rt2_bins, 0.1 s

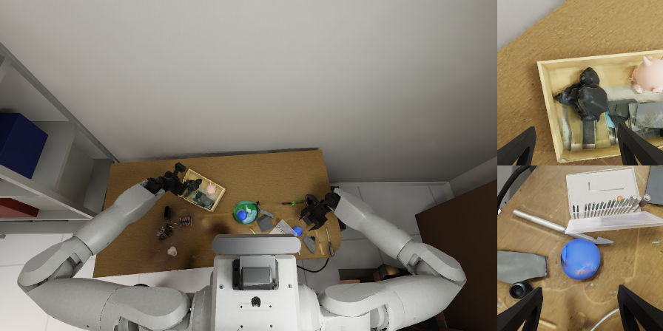R 341 -273 73, -34 46 -82, 81 59 0, 63. L 546 320 136, 45 -34 -83, -60 -80 0, 69. Camera 67 21 1315, 43 -2 -90, -3 -100 1

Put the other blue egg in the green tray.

0 128 128 128 128 128 128 76 128 128 128 128 128 128 58
